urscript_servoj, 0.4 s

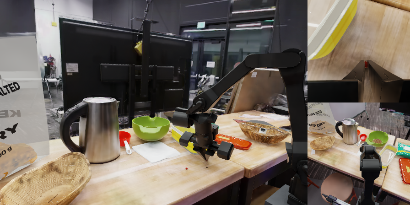R joints 21 105 58 -45 26 95, 299 35 15, 13 -42 -90, -96 -29 0, 3. Camera -111 597 339, 79 -58 -18, -58 -81 5
servoj([0.3653, 1.8269, 1.0102, -0.7866, 0.4457, 1.6520])
rq_move(245)

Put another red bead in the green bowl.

servoj([0.3737, 1.7218, 1.2566, -1.0253, 0.4545, 1.4068])
rq_move(250)
